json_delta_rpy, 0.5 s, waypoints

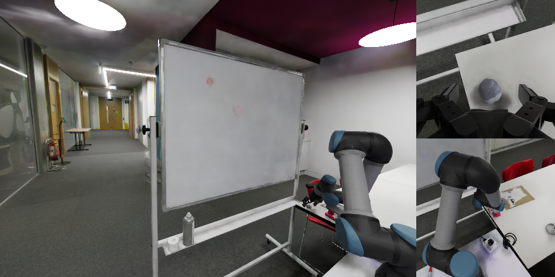R 538 -373 24, 44 -16 -88, -34 -94 0, 85. Camera -96 881 654, 86 -49 -13, -49 -87 3

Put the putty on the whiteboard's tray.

{"arm": {"position": {"x": 0.3, "y": -0.5, "z": 1.6}, "rotation": {"roll": -0.1, "pitch": -0.1, "yaw": -0.1}, "grip": 0.53}}
